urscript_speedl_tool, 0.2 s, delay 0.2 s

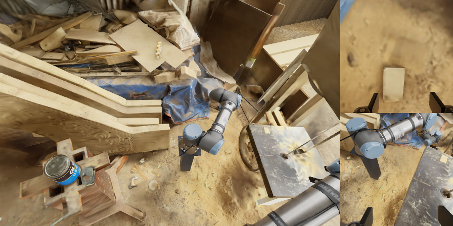R 580 693 199, -25 82 52, 90 -1 44, 87. L 606 1643 1098, 0 100 0, 87 0 50, 70. Camera 1698, 0 82 58, 100 0 0

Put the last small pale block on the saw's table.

speedl(in_tool([0.000, 0.000, 0.000, 0.00, 0.00, 0.00]), a=5) # right
rq_move(0) # right
speedl(in_tool([0.000, 0.002, 0.000, 0.00, 0.00, 0.00]), a=5) # left
rq_move(52) # left
